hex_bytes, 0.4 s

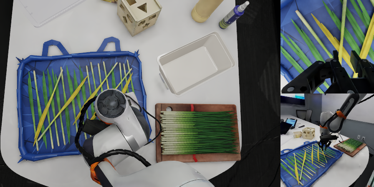R 0 783 53, 0 100 0, -90 0 43, 27. Camera 853, 15 97 17, 99 -15 0

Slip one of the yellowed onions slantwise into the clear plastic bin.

7ED818875800800800B35
